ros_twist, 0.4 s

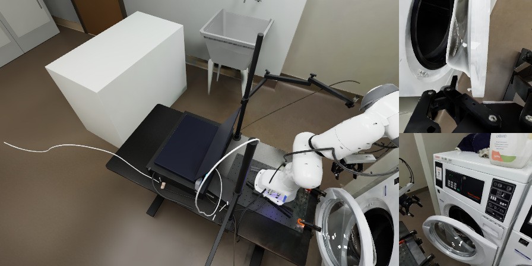R 305 216 -320, 34 -47 -81, -90 -41 -14, 88. Camera -210 -615 815, -26 54 -80, 90 43 0

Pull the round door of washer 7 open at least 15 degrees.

twist: {linear: {x: 0.000, y: 0.001, z: 0.000}, angular: {x: 0.00, y: 0.00, z: 0.00}}
gripper: {position: 0.088}
